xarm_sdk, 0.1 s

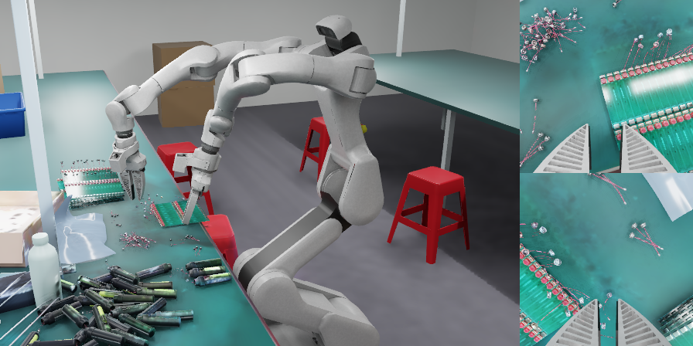R 435 -315 46, -11 -14 -98, 80 -60 0, 20. L 306 -104 35, 32 -9 -94, -27 -96 0, 37. Base. Camera 693 1629 830, -33 -88 -34, -94 35 0
right.set_servo_cartesian([435.2, -314.8, 45.7, -179.8, 10.2, 53.1])
right.set_gripper_position(141)
left.set_servo_cartesian([305.7, -103.7, 34.6, -179.9, -19.2, -15.7])
left.set_gripper_position(265)
base.move(0.0, 0.0, 0.0)

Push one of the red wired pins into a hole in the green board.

right.set_servo_cartesian([437.6, -320.7, 44.3, -180.2, 10.4, 50.5])
right.set_gripper_position(142)
left.set_servo_cartesian([305.8, -103.7, 34.7, -179.9, -19.2, -15.7])
left.set_gripper_position(272)
base.move(-0.1, 0.0, 0.0)
